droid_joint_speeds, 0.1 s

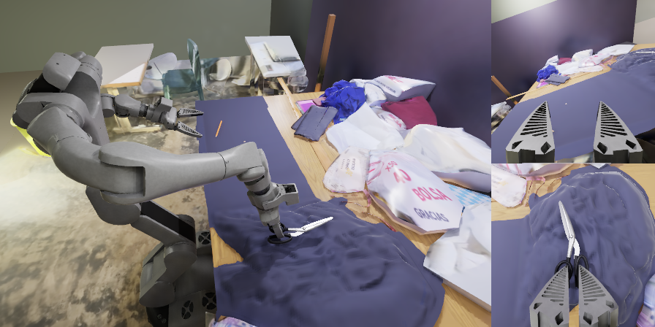R joints 31 -57 -132 -91 144 -43 -39, 587 -321 119, 30 -1 -95, -5 -100 0, 22. L joints 155 -5 -6 -167 19 25 -17, 359 260 191, 92 0 -39, -13 -95 -29, 119. Camera 380 -853 938, 12 73 -67, 99 -17 0

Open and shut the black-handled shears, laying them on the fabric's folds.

[-0.43, -0.11, 0.37, 0.36, -0.38, -0.17, 0.22, 1.00, 0.00, 0.00, 0.00, 0.00, 0.00, 0.00, 0.00, 0.01]
